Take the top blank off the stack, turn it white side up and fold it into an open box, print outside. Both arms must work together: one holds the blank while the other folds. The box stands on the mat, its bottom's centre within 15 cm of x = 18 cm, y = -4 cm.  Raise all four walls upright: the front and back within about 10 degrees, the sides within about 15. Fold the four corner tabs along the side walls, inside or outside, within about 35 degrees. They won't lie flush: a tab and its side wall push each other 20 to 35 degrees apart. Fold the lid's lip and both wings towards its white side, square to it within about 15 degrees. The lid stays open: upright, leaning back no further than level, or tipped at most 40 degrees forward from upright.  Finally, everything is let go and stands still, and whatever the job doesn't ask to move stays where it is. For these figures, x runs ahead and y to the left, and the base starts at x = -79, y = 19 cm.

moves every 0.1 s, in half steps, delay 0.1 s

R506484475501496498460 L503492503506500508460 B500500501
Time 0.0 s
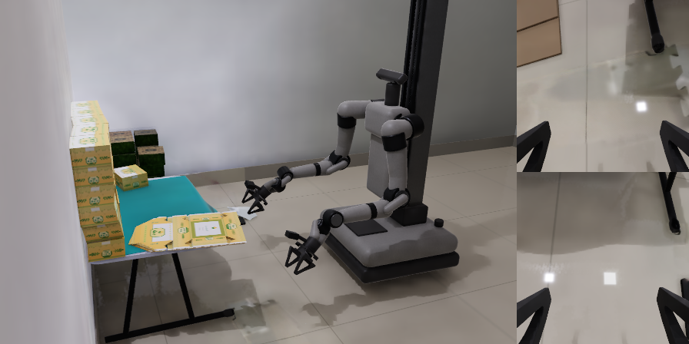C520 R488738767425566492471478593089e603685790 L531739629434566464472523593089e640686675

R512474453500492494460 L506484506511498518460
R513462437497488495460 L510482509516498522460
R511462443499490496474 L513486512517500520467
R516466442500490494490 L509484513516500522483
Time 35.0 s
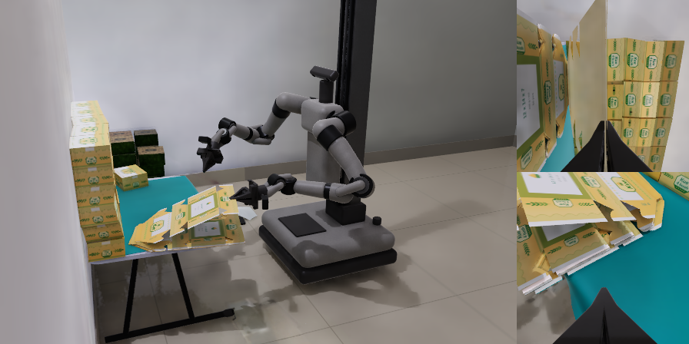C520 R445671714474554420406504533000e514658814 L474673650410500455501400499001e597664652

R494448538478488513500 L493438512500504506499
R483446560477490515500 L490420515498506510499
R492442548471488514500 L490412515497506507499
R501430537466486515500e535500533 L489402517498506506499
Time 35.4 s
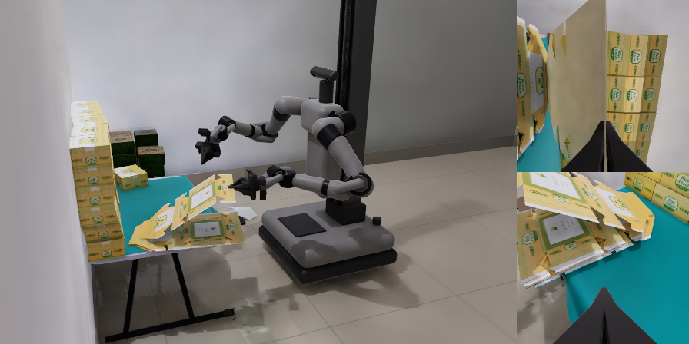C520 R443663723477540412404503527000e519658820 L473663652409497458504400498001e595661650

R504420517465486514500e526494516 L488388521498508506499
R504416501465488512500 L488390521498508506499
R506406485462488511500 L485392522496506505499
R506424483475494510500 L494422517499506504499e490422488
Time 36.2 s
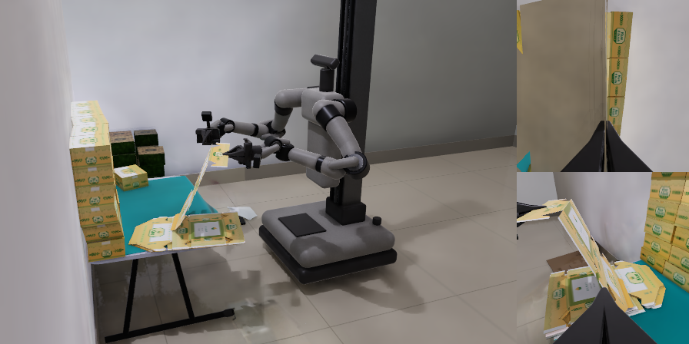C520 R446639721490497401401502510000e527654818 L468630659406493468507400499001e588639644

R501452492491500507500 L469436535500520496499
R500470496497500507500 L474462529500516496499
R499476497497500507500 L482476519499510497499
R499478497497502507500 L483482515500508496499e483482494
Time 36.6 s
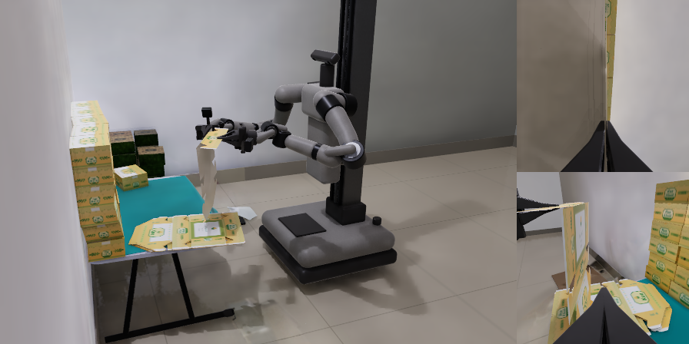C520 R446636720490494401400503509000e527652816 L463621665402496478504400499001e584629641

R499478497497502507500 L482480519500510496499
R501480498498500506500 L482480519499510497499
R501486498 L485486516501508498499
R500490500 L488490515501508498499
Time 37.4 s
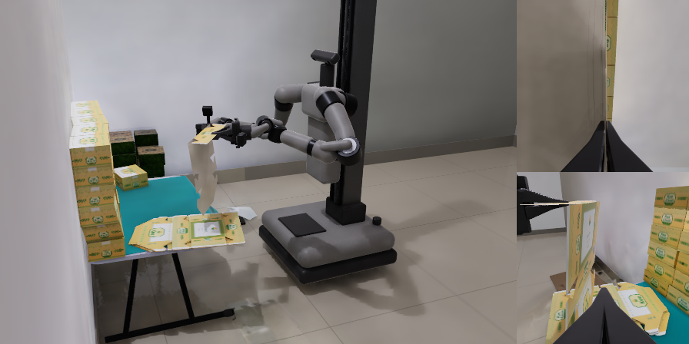C520 R447634720491493401400500509000e527652816 L458618668401500486500400499001e580627640

L497492507
L498494506
L500494506
L500494506
L500494506
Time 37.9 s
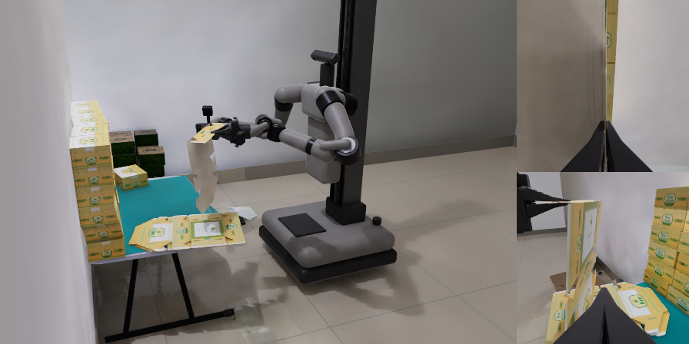C520 R447634720491493401400500509000e527652816 L458618669401501487499400499001e579626640

L499494504
L499496502
L499496502
hold
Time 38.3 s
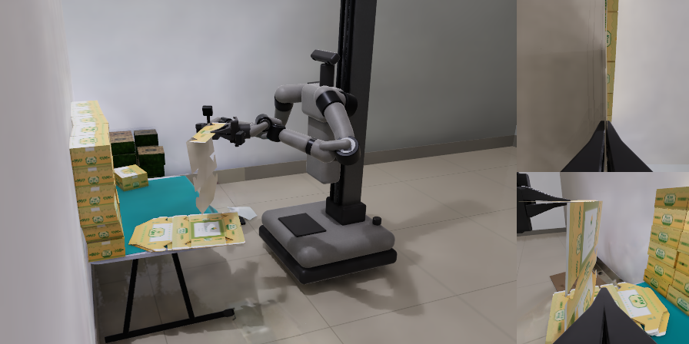C520 R447634720491493401400500509000e527652816 L458617669401501488500400499001e579627641

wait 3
R505528491506500500500
R511558483513500499500
R514570480514500497500
R511572483517502496500
R510578485519504496500
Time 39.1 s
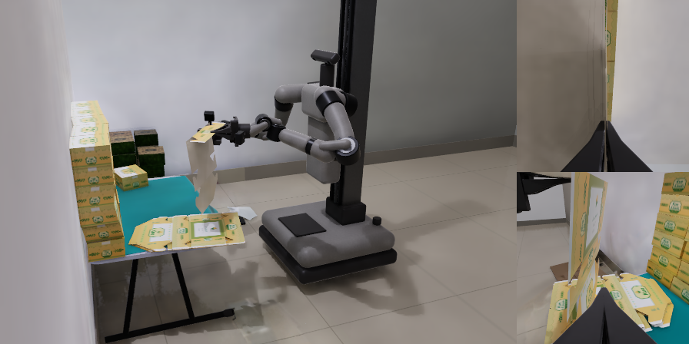C520 R449643716491501400400499509000e527653815 L457617669401501488500400499001e579627641

R510578485517502496500
R504568472515502495500
R496560454512502496500
R495534457507500498500
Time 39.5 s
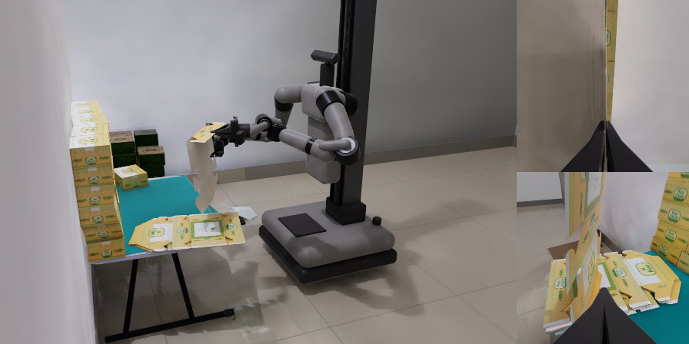C520 R451658708491512401400500509000e527654813 L457617670401501488500400499001e579627641

R500510455
R508502445
R538500450
R555498474
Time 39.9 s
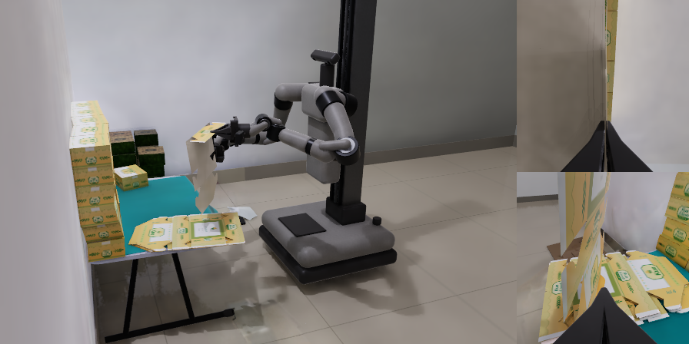C520 R455656699490511401400499510000e526655809 L457617669401501488500400499001e579627641

R557498479
R553512473
R540512468
R533504465
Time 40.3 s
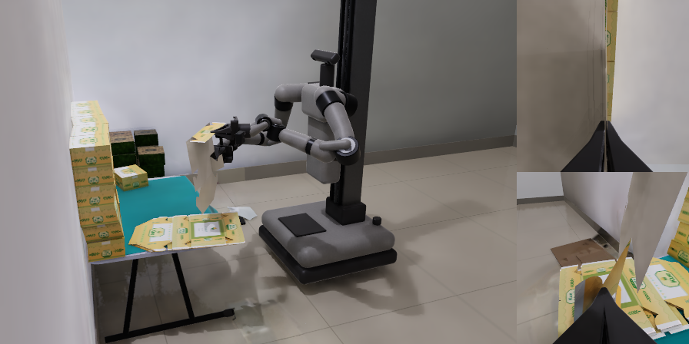C520 R463656694490512401400499510000e528657809 L458617669401501488500400499001e579627641

R517502479
R507502492
R499504530
R500506560
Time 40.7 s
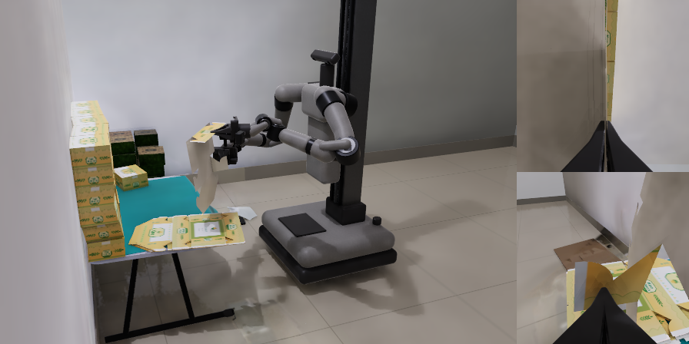C520 R465655695489512401401499511000e530657810 L458617669401501488500400499001e579627641

R502512574
R503526570
R495528569505500498500e517472550
R491528561e510472545
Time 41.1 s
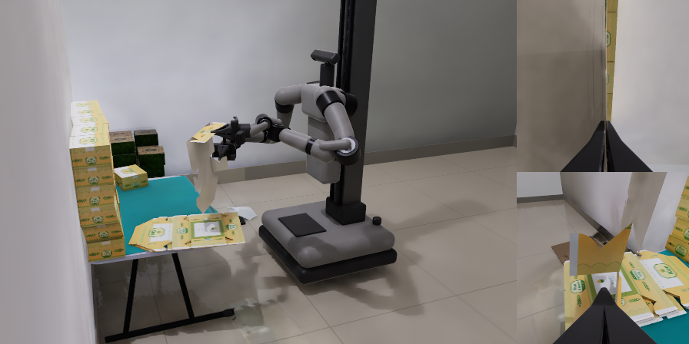C520 R463657707489513401401499511000e532655816 L458617669401501488500400499001e579627641

R477540536505498498500
R461554517506498496500
R446566511508500497500
R467530502
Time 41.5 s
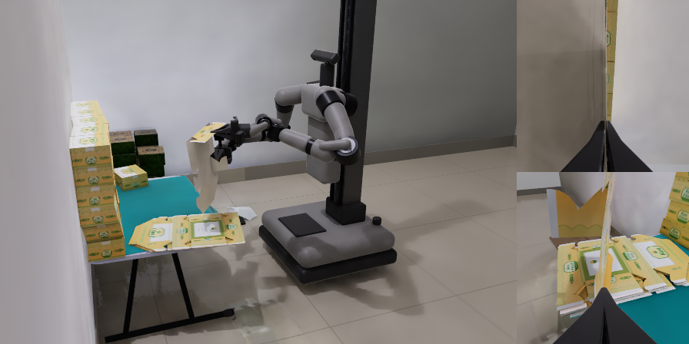C520 R455668713489518402401500511000e530653817 L458617669401501488500400499001e579627641

R466526489504500500500
R460536476
R450540479504500500500
R478520457
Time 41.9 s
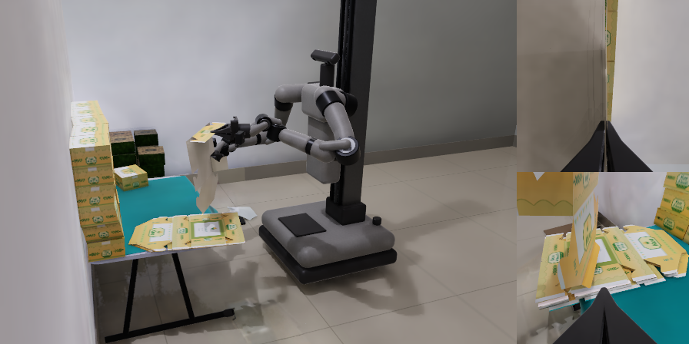C520 R448674709489521403401500512000e526654811 L457617670401501488500400499001e579627641

R500504434
R508498445
R527504474
R553512490
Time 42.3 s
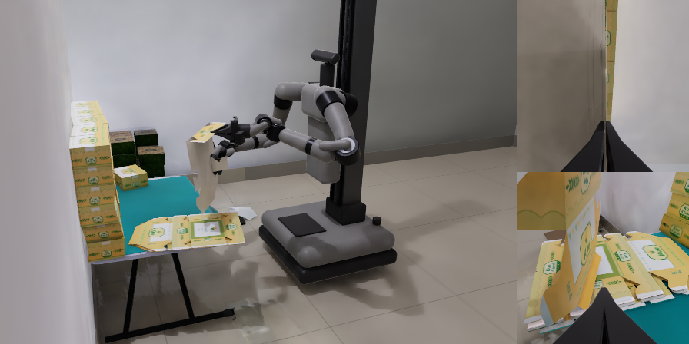C520 R451672700489518402401498511000e525656806 L458617669401501488500400499001e579627641

R552512492
R546524486504500495500
R543520478505502498500
R547510460
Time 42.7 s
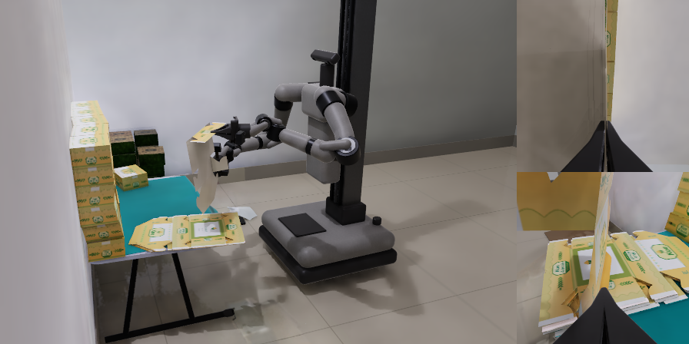C520 R459673696489519402401498511000e527657807 L458617669401501488500400499001e579627641

R534512457
R514510458
R508508456
R499506476
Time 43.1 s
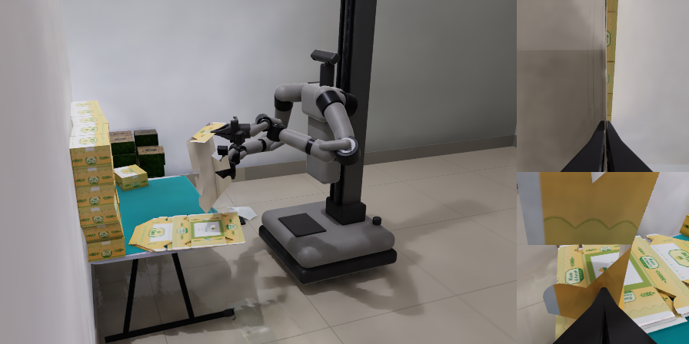C520 R464674687490519402400499510000e528659804 L458617669401501488500400499001e579627641

R499506491
R500510532
R501510563
R503512574
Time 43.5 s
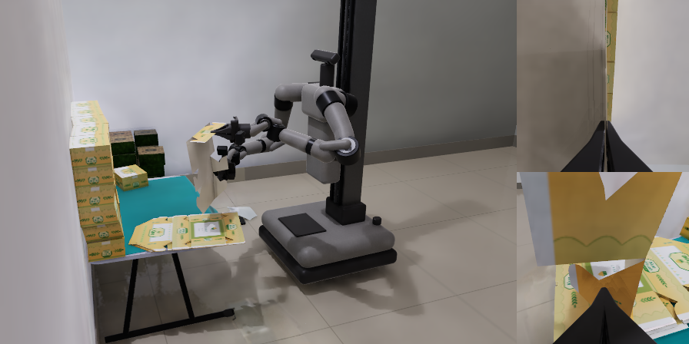C520 R463673692489519403401498511000e528658805 L458617669401501487500400499001e579627641

R513514572
R515510572
R510508573
R505476560494498498500
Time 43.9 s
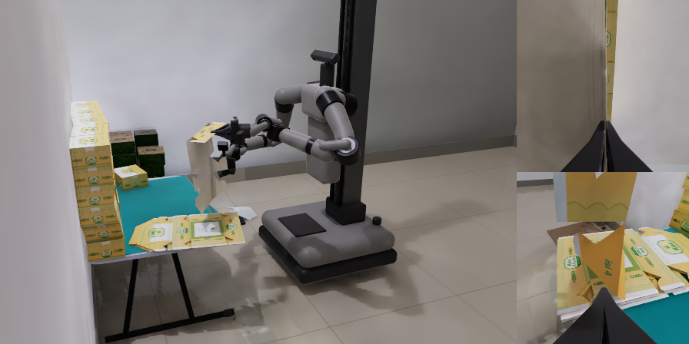C520 R463673706488520403401498512000e532655815 L458617669401501488500400499001e579627641

R498440551486498499500
R490408531480498501500
R487398512480498501500
R485394505478498500500
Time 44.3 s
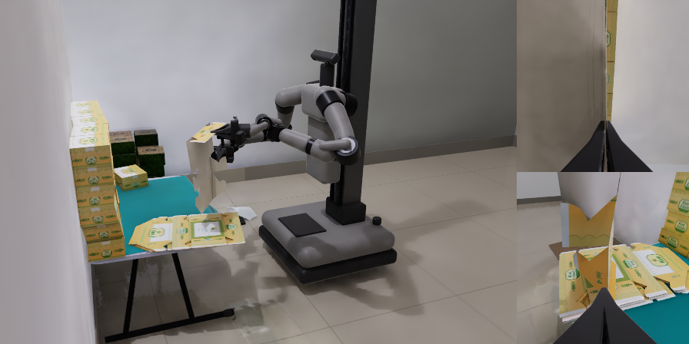C520 R460654713488504401401500512000e533652820 L458617669401501488500400499001e579627641

R480392507478498502500
R461406500477498504500
R443422491475498503500
R445458466483500500500
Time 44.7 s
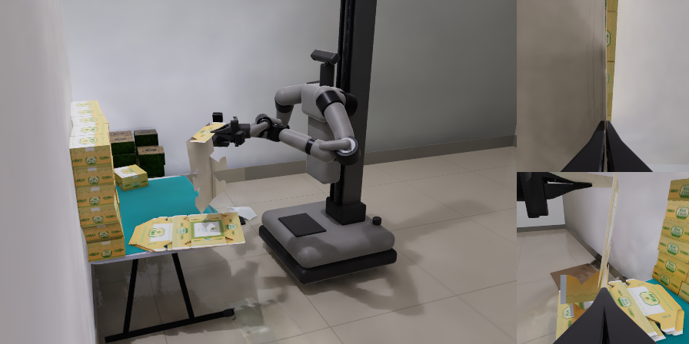C520 R452637712489489401401499511000e528652816 L458617669401501488500400499001e579627641

R463482441490500498500
R477494442
R503494458
R534494462
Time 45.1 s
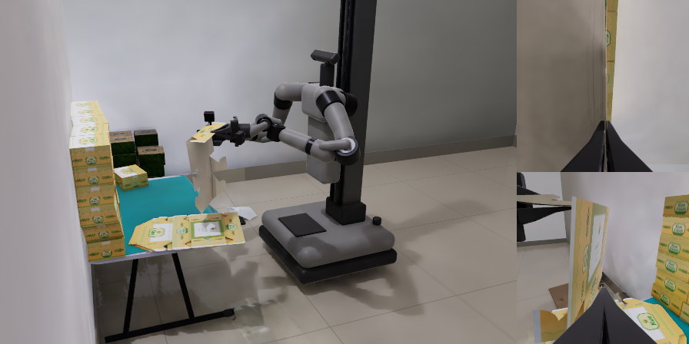C520 R448634704489486402401499511000e523654809 L458617669401501488500400499001e579627641

R557498458
R555506463
R542508463
R536506456
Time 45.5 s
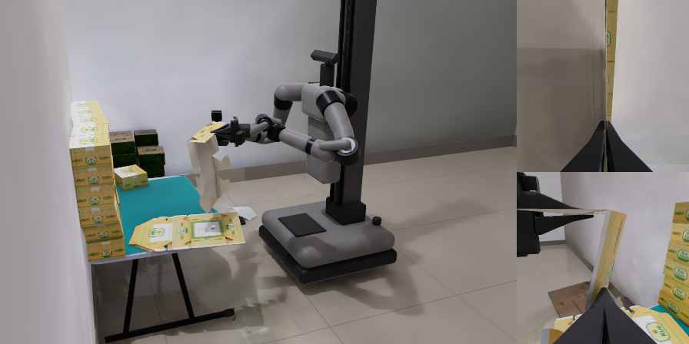C520 R459633695490485402401499510000e524655807 L458617669401501488500400499001e579627641

R519506456
R510502457
R499500474
R495506490
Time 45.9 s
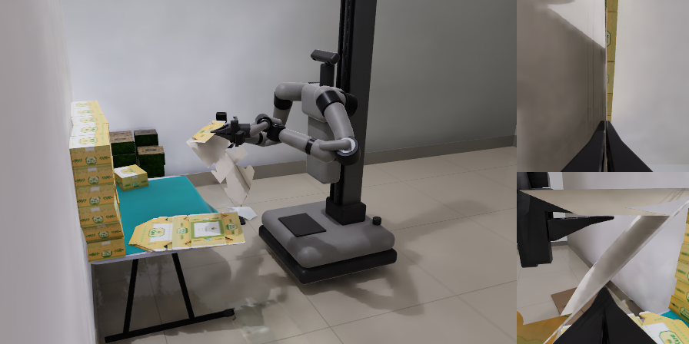C520 R462632688490484402400499510000e524657805 L458617669401501488500400499001e579627641

R498510527
R501510558
R503512559
R509520555
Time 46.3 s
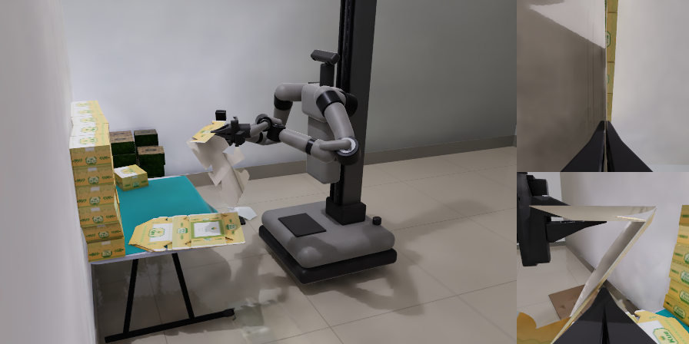C520 R461632696488485402401499512000e526655809 L458617669401501488500400499001e579627641

R511512564e524478559
R505508558e518474554
R506508552
R501498554505498498500
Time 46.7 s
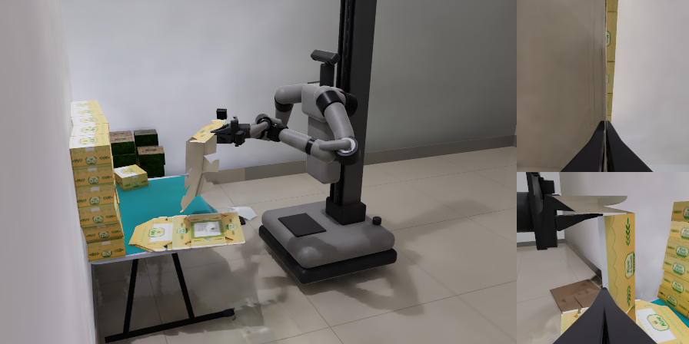C520 R461632709489485402401500512000e530652819 L458617669401501488500400499001e579627641

R497496552
R503506527
R492492531508498497500
R477468549514498497500e484446541
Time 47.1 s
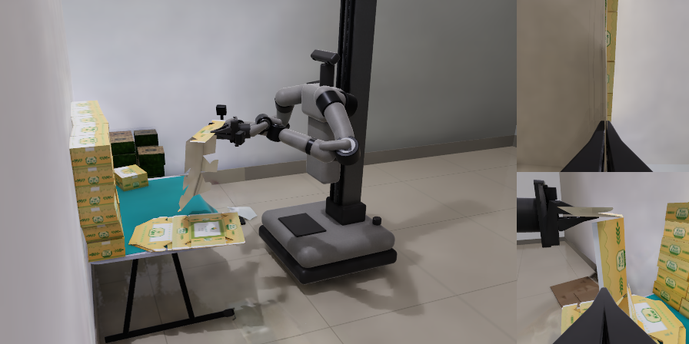C520 R460630716489487401401500511000e531648824 L458617669401501488500400499001e579627641

R480472535511498500500e483452532
R499496508507498498500
R505516498
R503512499
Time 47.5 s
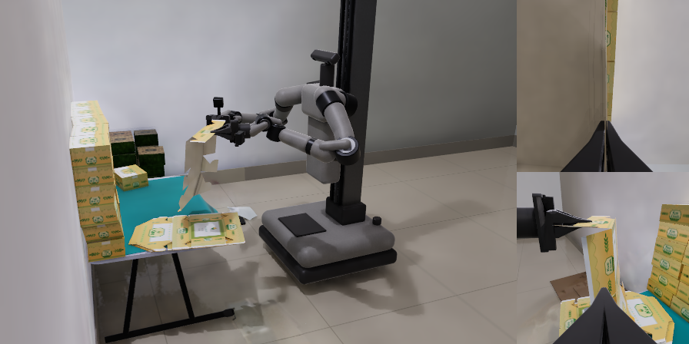C520 R458625720489491401401498511000e529643827 L458617669401501488500400499001e579627641

R503508499
R503508499
R502506501
R500504500
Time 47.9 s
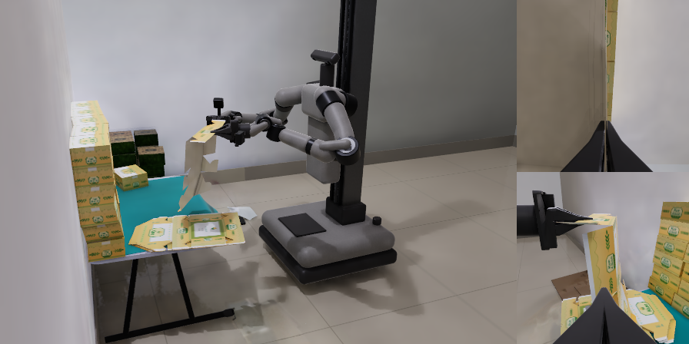C520 R458626720489492401401499511000e529643828 L458617669401501488500400499001e579627641

hold
hold
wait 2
R490514477496500500500
R481530454491500501500
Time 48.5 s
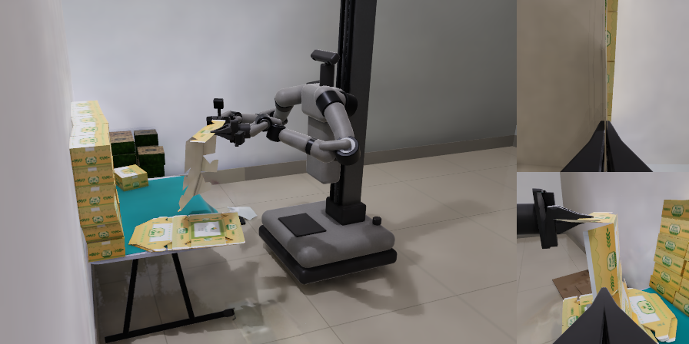C520 R458630717490492401400501510000e528645825 L457617670401501488500400499001e579627641

R477522459490502503500
R477506455492502505500
R477506444491502507500
R484506458492502503500
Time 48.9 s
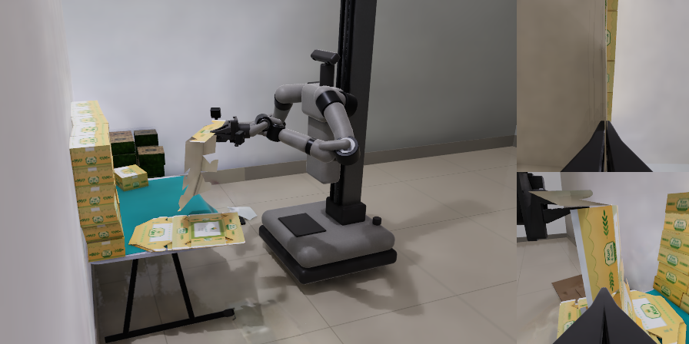C520 R455636707490488401400501510000e525649818 L457617670401501488500400499001e579627641

R492496459495502502500
R497492447
R507492443
R508492456
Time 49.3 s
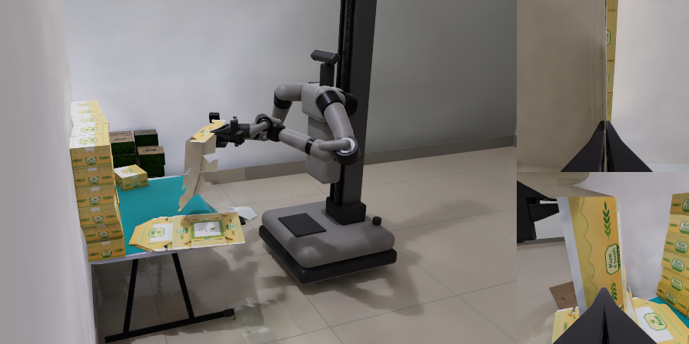C520 R455636699490486401401500510000e522651811 L457617670401501488500400499001e579627641

R508496462
R506500462
R501498464
R498496467
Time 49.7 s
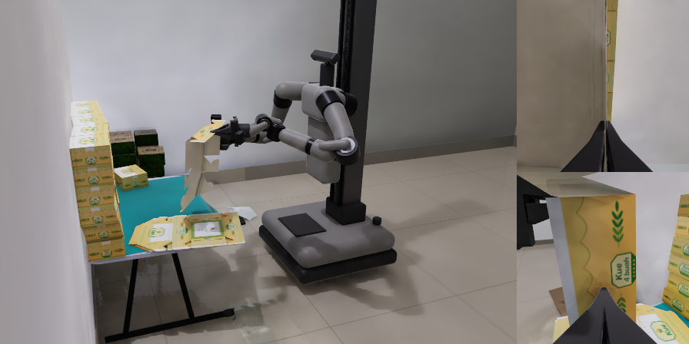C520 R457636691490486402401500510000e521653806 L457617670401501488500400499001e579627641

R495494481
R495494492
R498496527
R501496558
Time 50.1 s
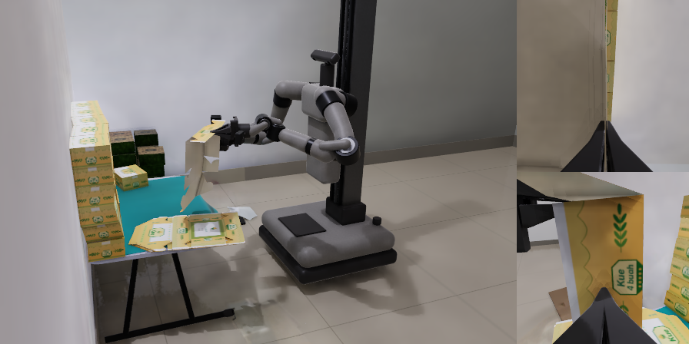C520 R457635692489486402401500511000e521653807 L458617669401501488500400499001e579627641

R502498563
R507504560
R511498566
R507494560
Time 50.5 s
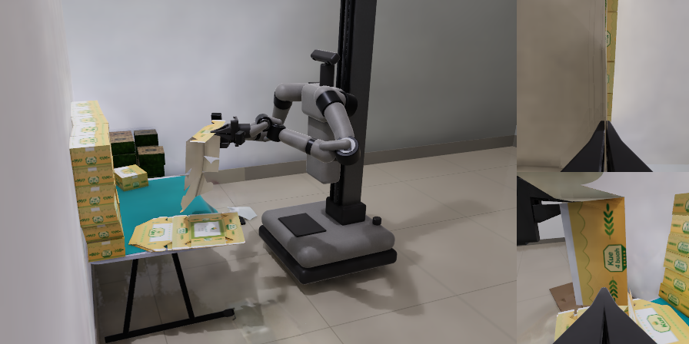C520 R457635703489486402401500511000e524650815 L458617669401501488500400499001e579627641

R517472545506500500500
R526446542513498499500
R531412519523498500500
R533408491530500499500
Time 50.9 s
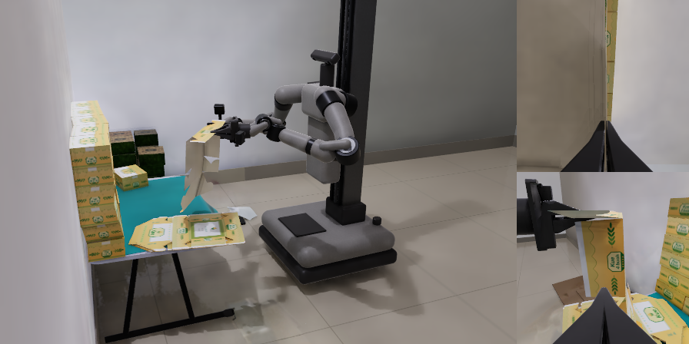C520 R460626712488495401401501512000e524642823 L457617669401501488500400499001e579627641

R534402468530498501500
R525396463527500502500e425402495
R507436447516500502500e433434472
R493470433506498507500
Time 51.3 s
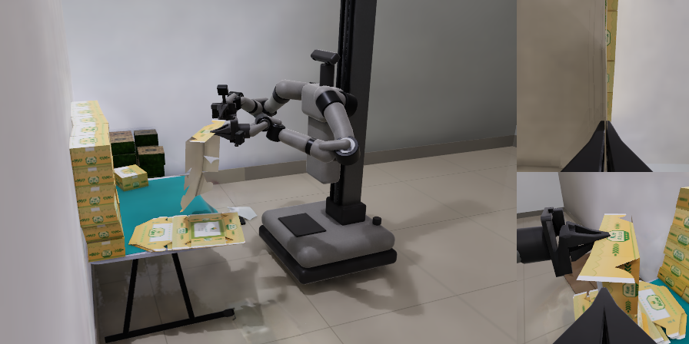C520 R466610702490514401401500510000e513629823 L457617670401501488500400499001e579627641

R481498448
R486520475
R495542492
R498564489e511518500
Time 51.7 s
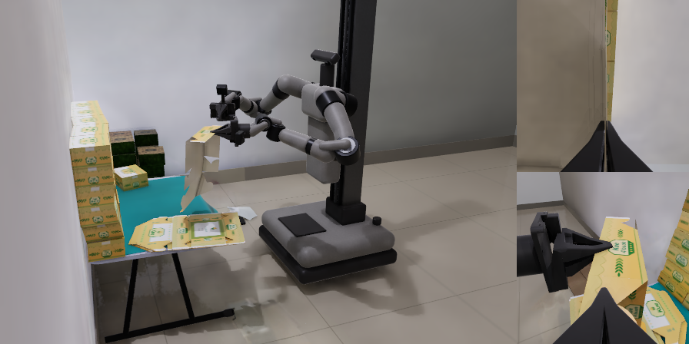C520 R464617697489514402401499511000e509629818 L457617669401501488500400499001e579627641

R494564483e507516494
R490546477
R489534472
R497514480
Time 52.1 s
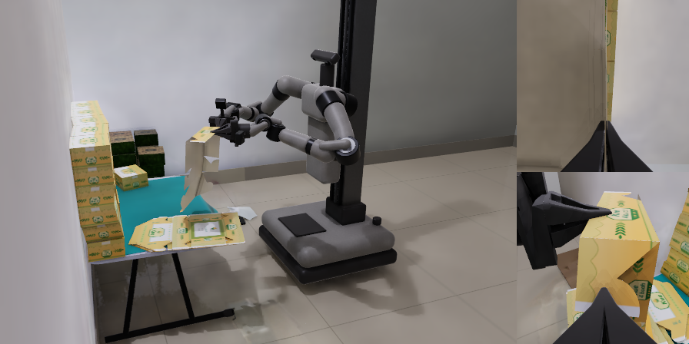C520 R463628693489515402401500512000e511632817 L457617670401501488500400499001e579627641

R499496491
R505480526
R511474554
R519482563
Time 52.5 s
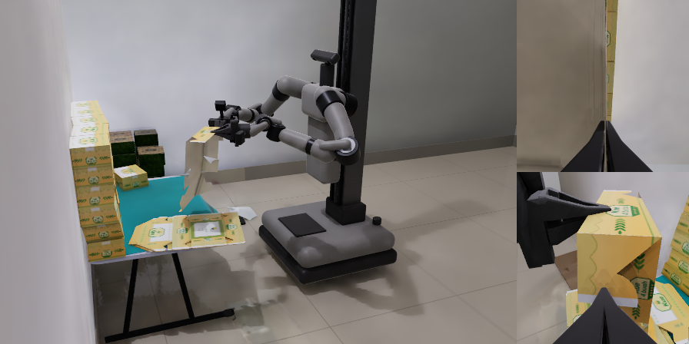C520 R463624697488513401401499511000e512631820 L458617669401501487500400499001e579627641

R516498564e528436567
R509496570499500497500e529420569
R503496563
R482508551496498500500
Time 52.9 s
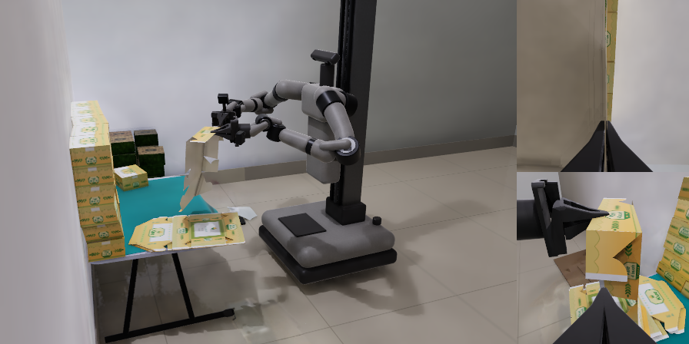C520 R464621710487511401401499512000e517621830 L458617669401501488500400499001e579627641

R467516541492498499500
R453516540490502498500
R475506520
R479502515496500500500e499492502
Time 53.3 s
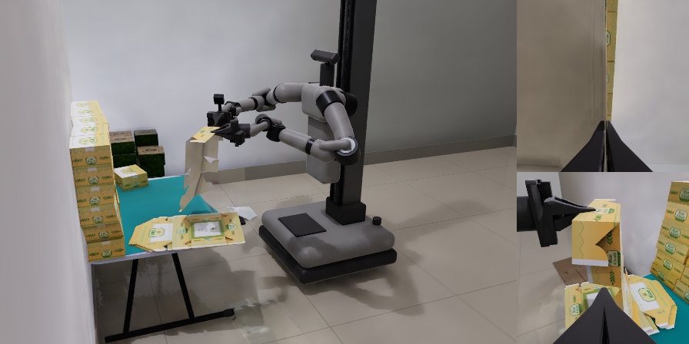C520 R458624716489506401401500511000e519619834 L458617669401501488500400499001e579627641

R477498515493500502500e498492499
R473502520
R482500514496500500500
R486498509
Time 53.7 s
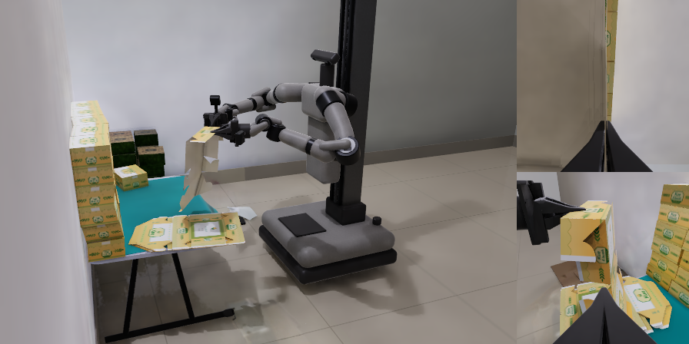C520 R454625719488503401401500512000e519619834 L458617669401501488500400499001e579627641

R484498509496500500500
R486496508
R486496508495498502500
R488498508
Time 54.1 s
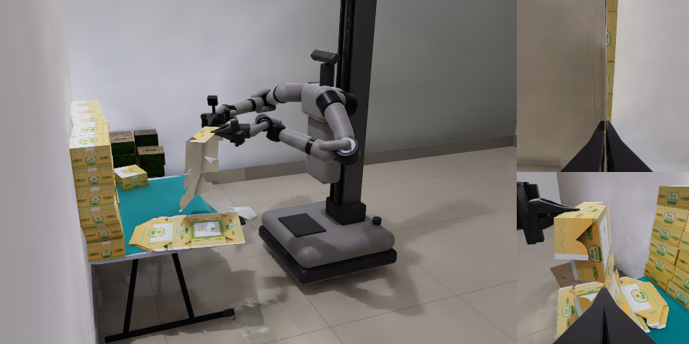C520 R452625721489501401401500511000e519620833 L458617669401501488500400499001e579627641

R492498505
R497496501
R500496500
R499496502
